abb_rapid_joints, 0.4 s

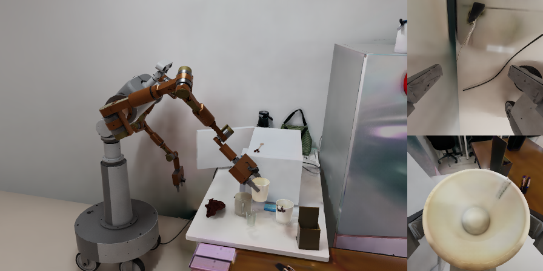R joints 71 71 -65 -86 55 45 122, 948 -379 170, 75 -16 -65, -21 -98 0, 79. L joints 73 99 -95 -82 11 46 -17, 298 469 -369, 10 2 -99, 2 -100 -2, 84. Base. Camera 1029 -1876 954, -21 91 -34, 97 23 0
T_ROB_R: MoveAbsJ [71.0,70.7,-65.4,-85.9,55.3,45.1,122.3], vmax, fine, tool0;
T_ROB_R: g_MoveTo 79.4;
T_ROB_L: MoveAbsJ [72.9,98.6,-94.8,-81.5,10.5,45.6,-16.8], vmax, fine, tool0;
T_ROB_L: g_MoveTo 83.7;
Set_base [0.0,0.0,0.0];

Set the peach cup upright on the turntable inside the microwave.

T_ROB_R: MoveAbsJ [71.7,70.6,-65.4,-86.9,54.9,45.3,122.4], vmax, fine, tool0;
T_ROB_R: g_MoveTo 73.5;
